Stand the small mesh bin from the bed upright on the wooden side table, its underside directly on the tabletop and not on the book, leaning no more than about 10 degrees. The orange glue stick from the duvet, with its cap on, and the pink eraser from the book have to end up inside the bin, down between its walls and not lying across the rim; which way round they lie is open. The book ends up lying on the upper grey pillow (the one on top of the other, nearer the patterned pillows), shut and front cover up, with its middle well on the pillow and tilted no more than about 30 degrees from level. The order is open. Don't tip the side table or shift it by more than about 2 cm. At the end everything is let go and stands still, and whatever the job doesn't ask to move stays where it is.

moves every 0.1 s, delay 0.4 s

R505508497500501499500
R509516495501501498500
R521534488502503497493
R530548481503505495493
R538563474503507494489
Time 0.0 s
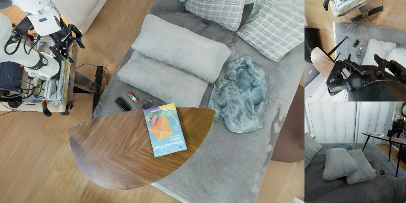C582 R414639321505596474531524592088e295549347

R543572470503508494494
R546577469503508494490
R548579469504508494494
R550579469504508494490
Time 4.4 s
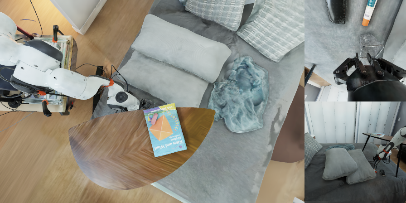C582 R483761266529595487559493580038e388620298

R508503497
R505500498
R503500499
hold
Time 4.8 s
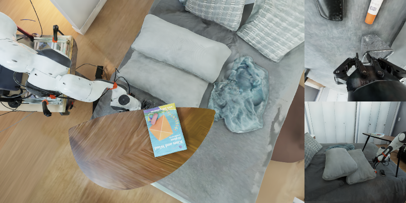C582 R485769265531594487559491580037e388630297

hold
hold
hold
hold
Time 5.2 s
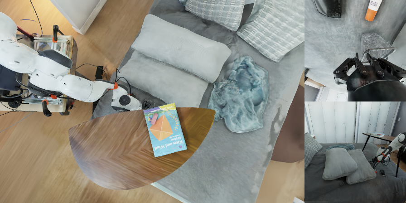C582 R487769264531594487559491580037e388632297

hold
hold
hold
R500499500500500500463
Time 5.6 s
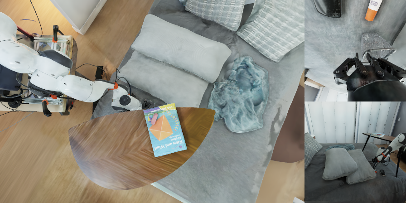C582 R487769265531594487559491581037e388632297

R500499500500500500463
R500499500500500500467
R500499500500500500477
R500499500500500500487
R500500500500500500495
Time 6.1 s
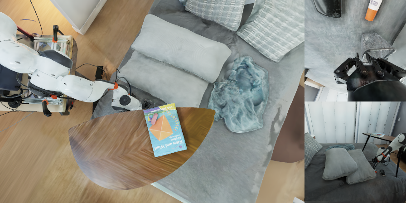C582 R487769265532594487559491581029e388632297

hold
hold
hold
hold
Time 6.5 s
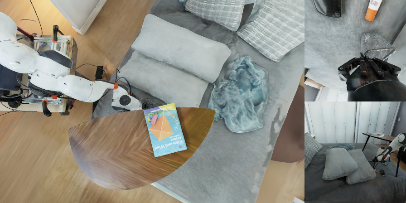C582 R487769265532594487559491581005e388632297

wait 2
R498490502
R496481505
R491462511
R485445517
R475429525500502500496
R464419530499504500496
R452414534498506500496
R442412537498508500496
R436410538498509499496
